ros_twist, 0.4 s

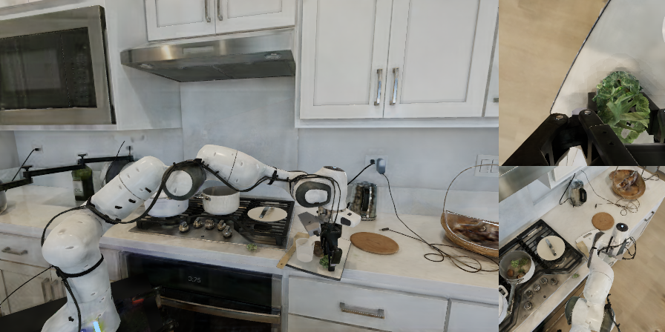R 706 -318 23, -1 1 -100, 51 86 0, 39. Camera 54 -817 515, 54 83 -18, 84 -55 -1

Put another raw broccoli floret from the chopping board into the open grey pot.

twist: {linear: {x: -0.004, y: 0.030, z: 0.178}, angular: {x: -0.05, y: -0.05, z: 0.00}}
gripper: {position: 0.000}
